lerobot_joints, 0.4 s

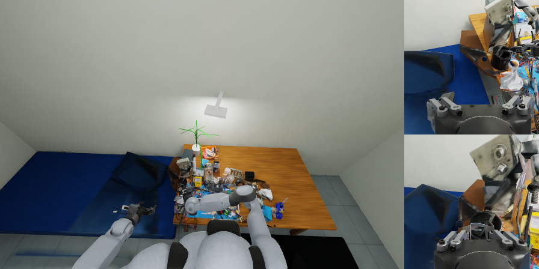R joints 6 89 -81 84 106 13 54, 523 213 147, 73 34 -59, 32 -94 -14, 26. L joints -15 30 83 -127 -72 14 -1, 337 406 246, 69 -16 -71, -23 -97 0, 90. Camera -48 72 1364, 69 -1 -72, 3 -100 3
{"right_j1.pos": 5.8, "right_j2.pos": 88.7, "right_j3.pos": -80.9, "right_j4.pos": 84.3, "right_j5.pos": 105.6, "right_j6.pos": 13.3, "right_j7.pos": 53.6, "right_grip.pos": 29, "left_j1.pos": -14.9, "left_j2.pos": 29.6, "left_j3.pos": 82.5, "left_j4.pos": -127.5, "left_j5.pos": -71.7, "left_j6.pos": 13.6, "left_j7.pos": -0.7, "left_grip.pos": 100}

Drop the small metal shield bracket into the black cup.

{"right_j1.pos": 1.1, "right_j2.pos": 90.2, "right_j3.pos": -77.1, "right_j4.pos": 74.5, "right_j5.pos": 101.4, "right_j6.pos": 9.6, "right_j7.pos": 48.7, "right_grip.pos": 25, "left_j1.pos": -14.9, "left_j2.pos": 29.6, "left_j3.pos": 82.5, "left_j4.pos": -127.5, "left_j5.pos": -71.7, "left_j6.pos": 13.6, "left_j7.pos": -0.7, "left_grip.pos": 100}
